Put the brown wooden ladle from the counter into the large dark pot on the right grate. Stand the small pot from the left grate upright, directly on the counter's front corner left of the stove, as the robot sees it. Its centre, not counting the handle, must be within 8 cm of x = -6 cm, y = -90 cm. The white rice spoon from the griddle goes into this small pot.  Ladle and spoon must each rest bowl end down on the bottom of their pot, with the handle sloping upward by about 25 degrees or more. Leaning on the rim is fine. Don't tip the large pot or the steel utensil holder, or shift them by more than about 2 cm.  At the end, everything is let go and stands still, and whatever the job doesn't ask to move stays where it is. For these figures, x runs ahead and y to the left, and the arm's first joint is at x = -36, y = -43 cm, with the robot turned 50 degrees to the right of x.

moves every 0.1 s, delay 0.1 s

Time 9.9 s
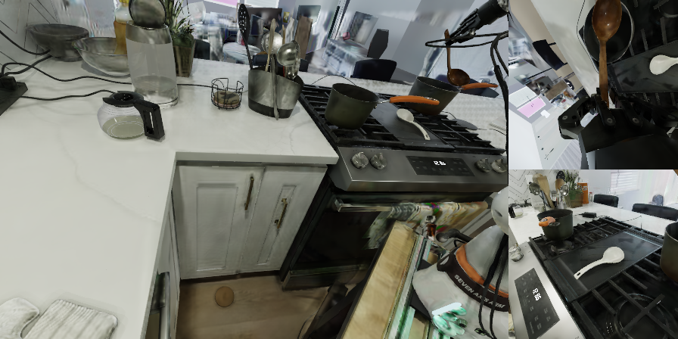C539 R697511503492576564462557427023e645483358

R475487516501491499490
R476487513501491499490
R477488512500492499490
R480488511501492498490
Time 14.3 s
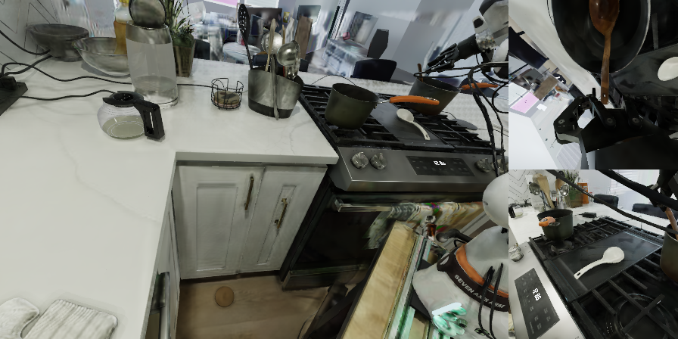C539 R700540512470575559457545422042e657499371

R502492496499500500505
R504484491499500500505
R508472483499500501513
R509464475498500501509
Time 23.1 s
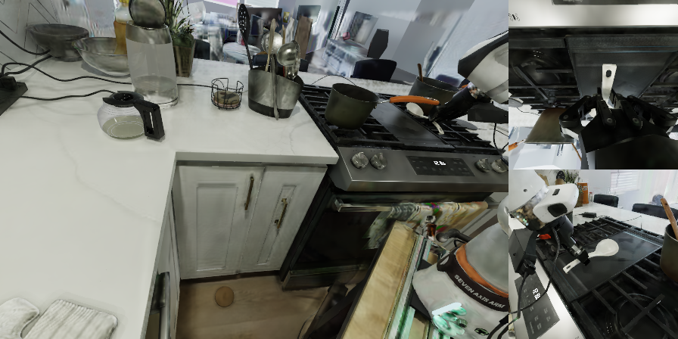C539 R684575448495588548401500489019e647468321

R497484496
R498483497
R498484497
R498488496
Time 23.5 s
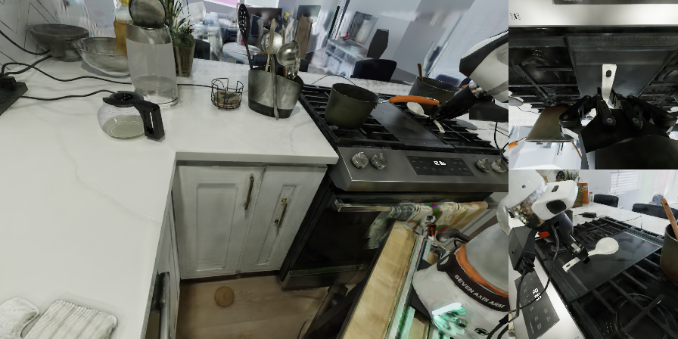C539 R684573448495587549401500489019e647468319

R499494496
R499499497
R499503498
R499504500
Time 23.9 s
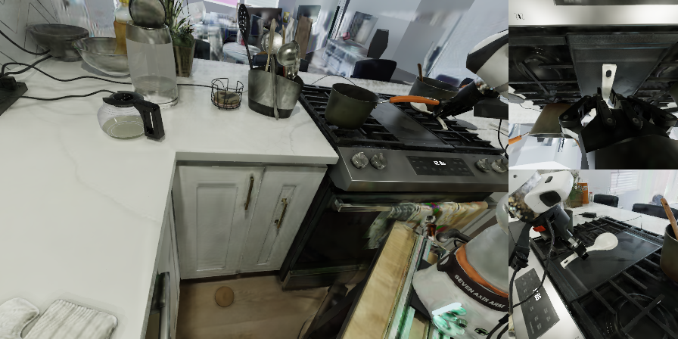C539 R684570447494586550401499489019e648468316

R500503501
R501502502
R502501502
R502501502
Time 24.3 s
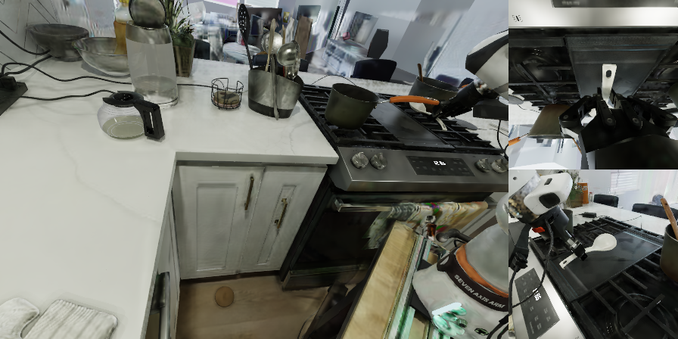C539 R683571446493587550401499489019e648468316

R502501502
R502501502
R502501502
R503493506496501498490
R504485510491501497490
R493468510486501496490
R484453510482500496490
R468443503480501496490
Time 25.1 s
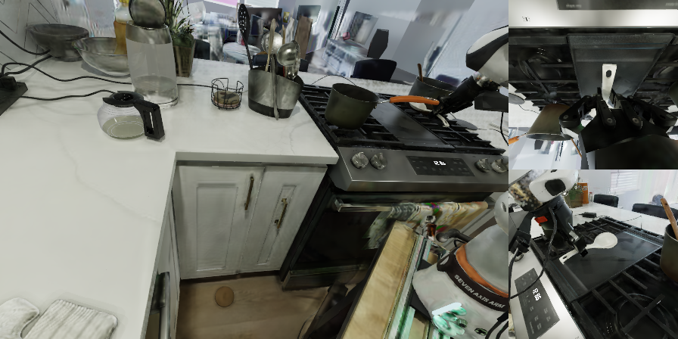C539 R682566447496591542401501489019e647467316

R455437497480501496490
R445438489482501497490
R439440484483501497490
R434447480484501497490
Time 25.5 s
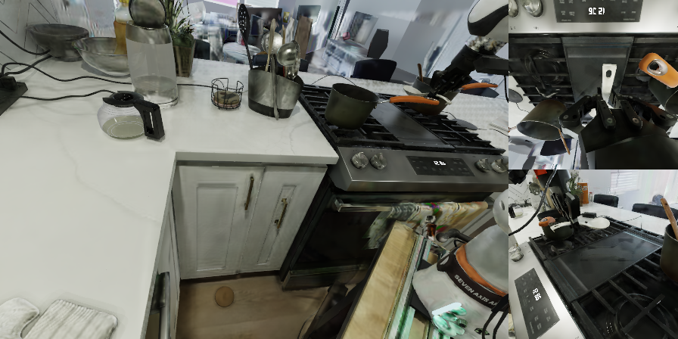C539 R668550447500597523401503489019e645467315

R431451479485500497490
R427458479485500497490
R424462480485500497490
R422470482485500497490
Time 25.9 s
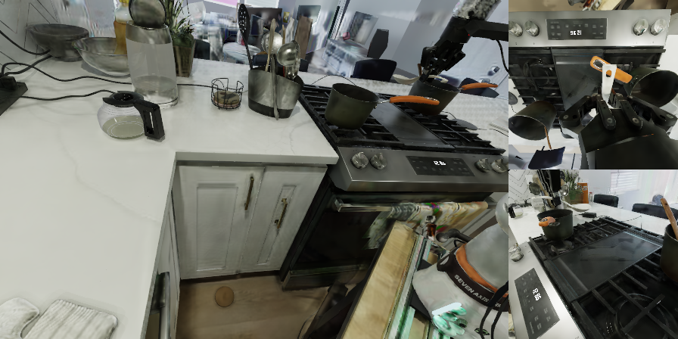C539 R647536440503600508401504489019e642467315

R420477486485500497490
R419490490485500496490
R418499494484500497490
R427515499482499497490
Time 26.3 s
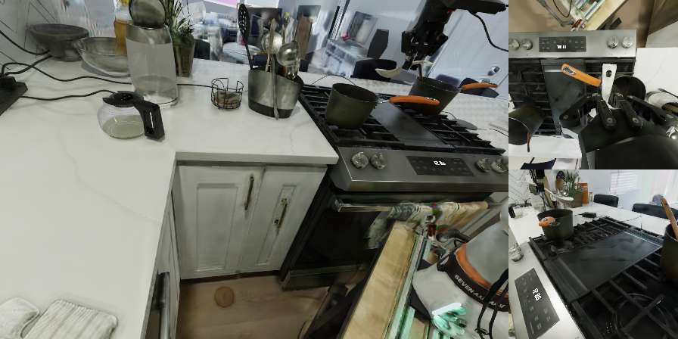C539 R623530434507600495401507488019e638468320

R436526502481499498490
R453542508479500499490
R467553512478501500490
R479558513479501501490
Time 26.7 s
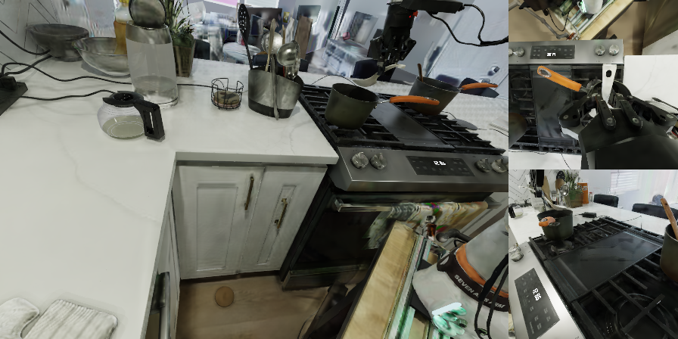C539 R607539433513597479401510487019e631471333

R485558513481500501490
R488548510486500502490
R489538507490499503490
R489523503494499504490
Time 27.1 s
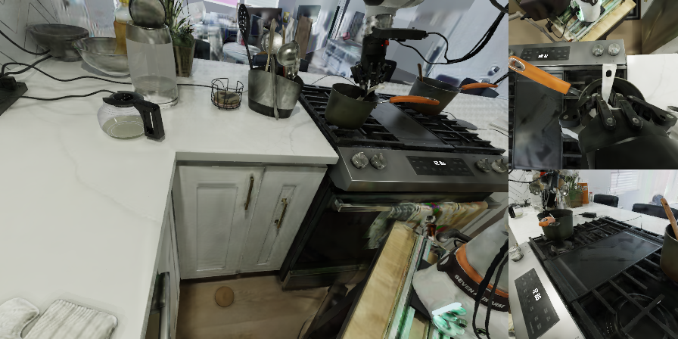C539 R605558436516592463402511487019e626478347

R490513502496499505490
R490504502498499506518
R490499502499499506518
R490498502499499506518
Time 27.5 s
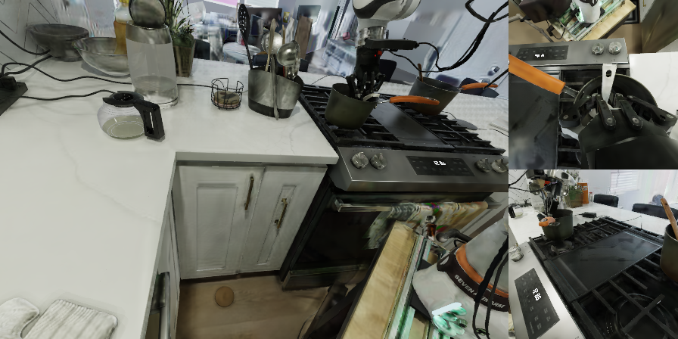C539 R605564436516590460402512487023e625480351

R490498502499498506511
R490498502499498506500
R490498502499498506500
R492498502499499504500
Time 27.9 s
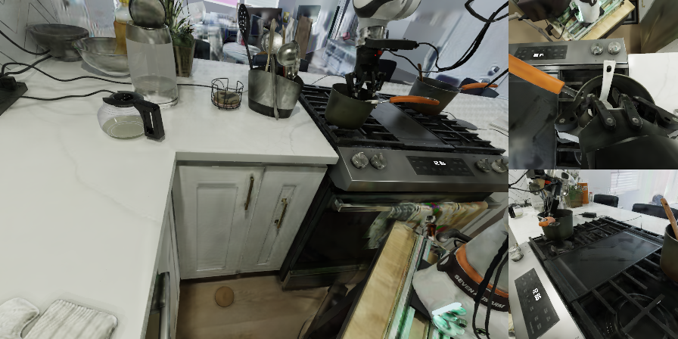C539 R604563436515590460401510486037e625480351

R495499502
R497500501
hold
hold
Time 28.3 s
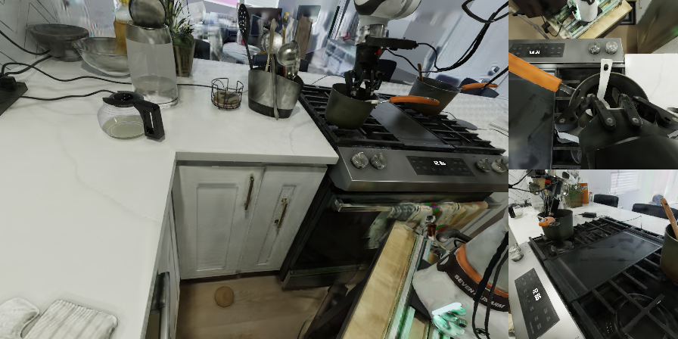C539 R603563437512591460401507486037e625481351

hold
R500491500502500500500
R499482502505500500500
R498469505510499500506
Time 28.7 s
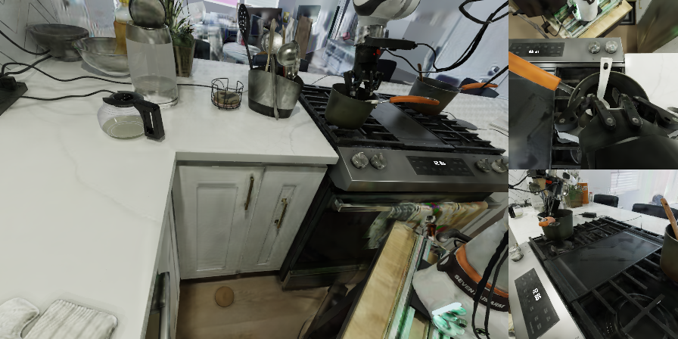C539 R603563438512591460401506485037e625481352

R498458507514499500506
R499459506515499500506
R502464504514500499500
R505479501510500498500
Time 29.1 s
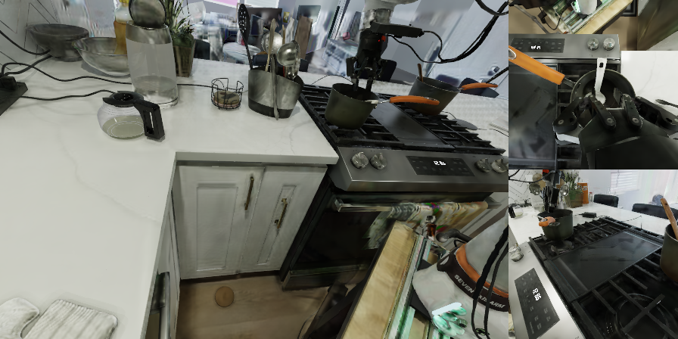C539 R600553441510595469401505485044e625478348

R506492499506501497500
R507501498504501496500
R507504498503501496500
R506504498503501496500
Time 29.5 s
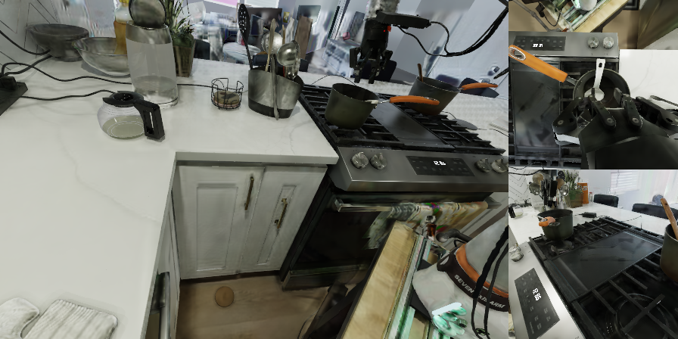C539 R600548441509596473401505484045e626477345

R506504498503501497500
R505503497503501497500
R504501495
R502498495
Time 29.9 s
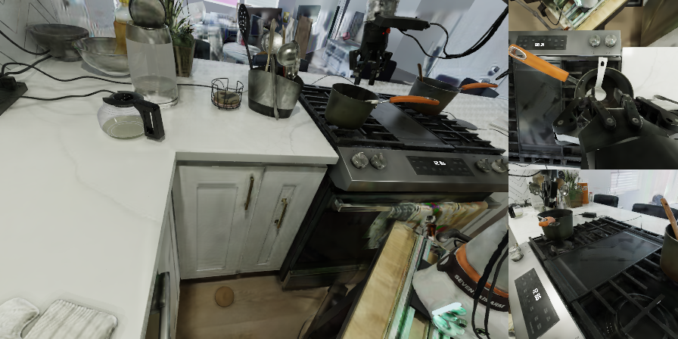C539 R601549442511596475401508485045e626476345

R501497496
R500498498
hold
R500501502
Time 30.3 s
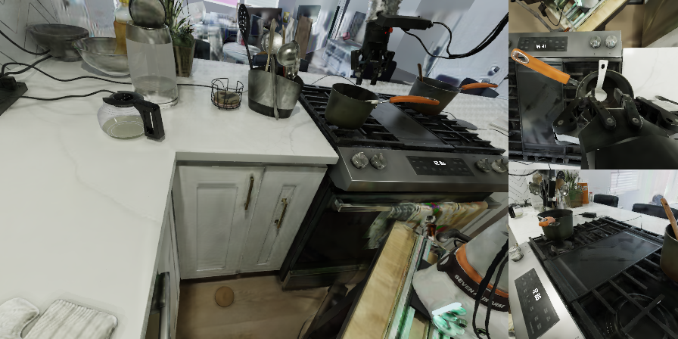C539 R602549440512596476401509486045e627475342

R499502502
R499501502
R499501502
R499501502
R499501502
R499501502
R499501502
R489499504502500500500
R479497505505500501500
R459493507512499501500
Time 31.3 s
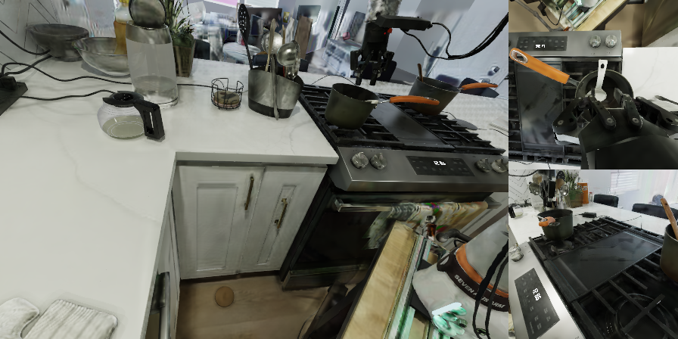C539 R601549441512597477401509486045e627475342

R443490508516499501500
R442490505517499500500
R447490500516499500500
R468506498512500500505
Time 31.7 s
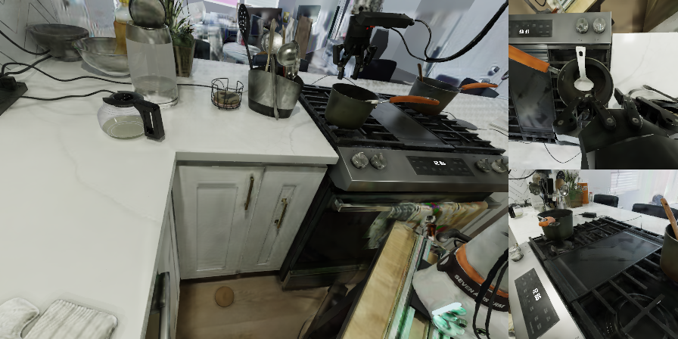C539 R586548445511599490402510486045e625475341

R485521497508500500505
R501535497504501500500
R509544496
R511542495
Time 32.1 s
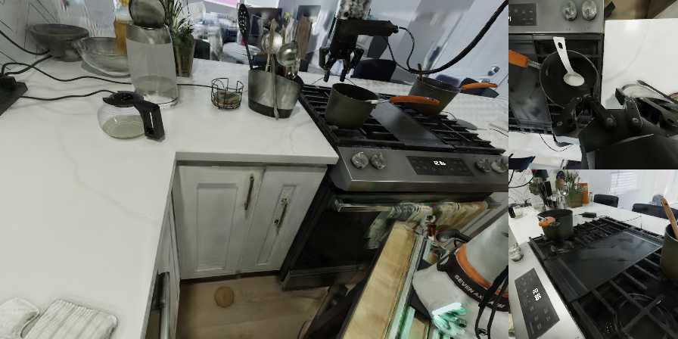C539 R576552446511599501402511486050e623474339

R511537495
R510526497500500500495
R509518498500500500495
R507510499501500500460
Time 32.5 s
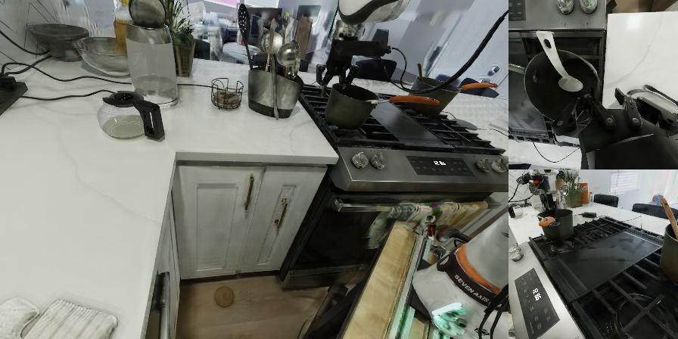C539 R578564445511599501402511486047e623474339

R506504500501500500460
R506501500500501500460
R506500499500501500467
R506499499500501500476
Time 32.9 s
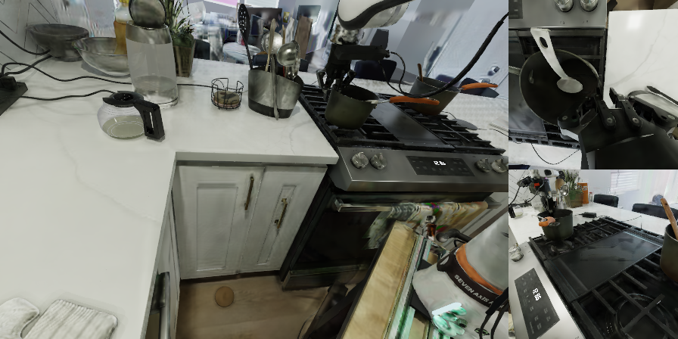C539 R578566445511599501402511486024e623474339

R504499498500501500486
R503499498500500500494
R502499497
R502499497
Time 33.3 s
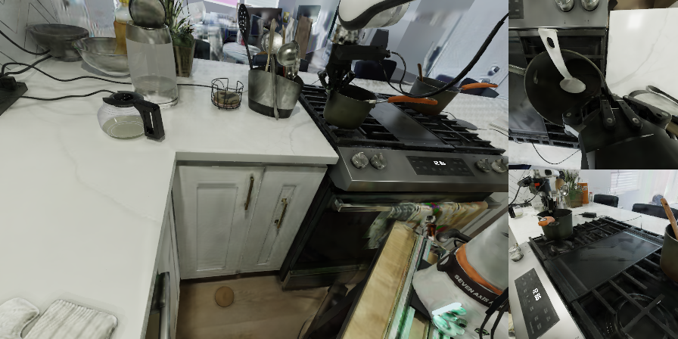C539 R579566445511599501402512486003e623474339

R502499497
R502499498
R502499498
hold
hold
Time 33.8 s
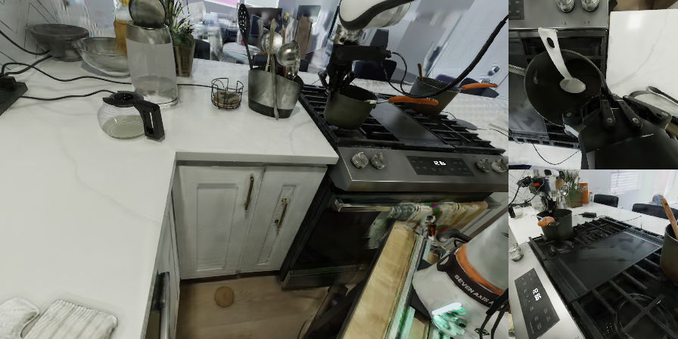C539 R579566445511599501402512486003e624474338

R500488500
R500477501
R499469501
R499461501
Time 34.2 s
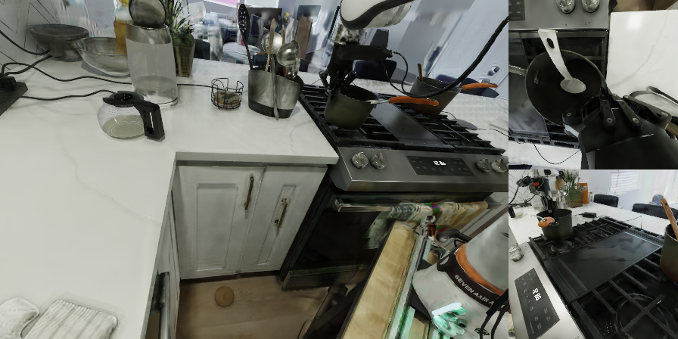C539 R579566444511599502402512487004e624474338

R498465501
R498473502
R497482503
R497488503
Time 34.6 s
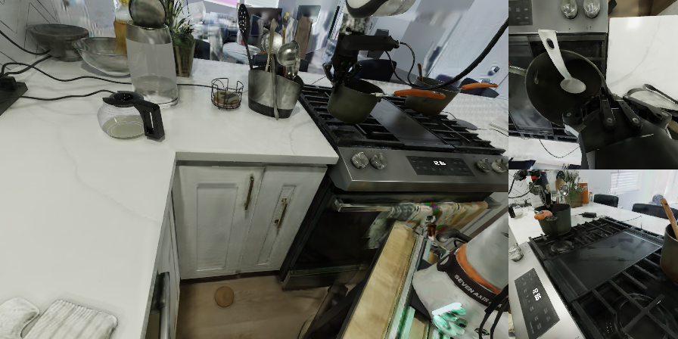C539 R580559444511599502401511487004e625473336

R497489504
R497489504
R496490505
R496492505
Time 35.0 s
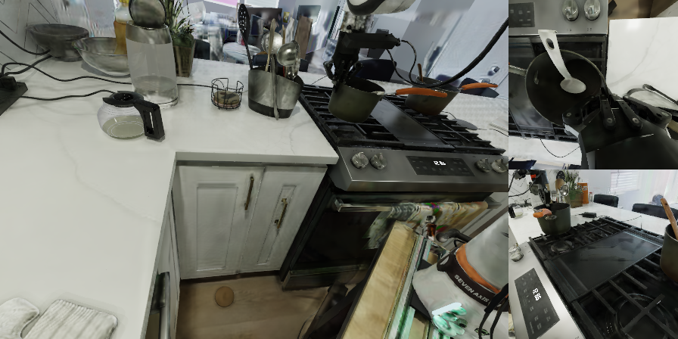C539 R580558443511599502401512487004e625473336

R496497505
R497501504
R499503503
R500503501
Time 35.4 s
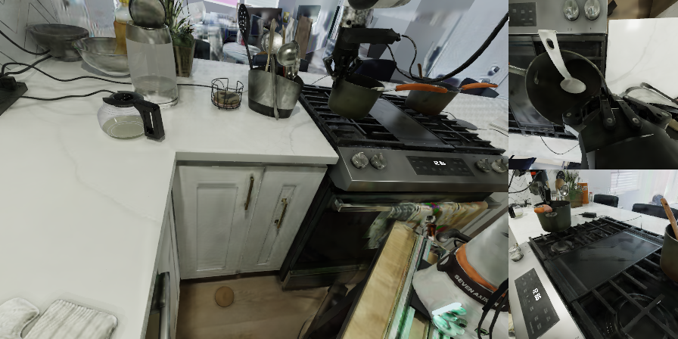C539 R579556444512599502402512486004e625473336

hold
hold
R500498499
R500498499
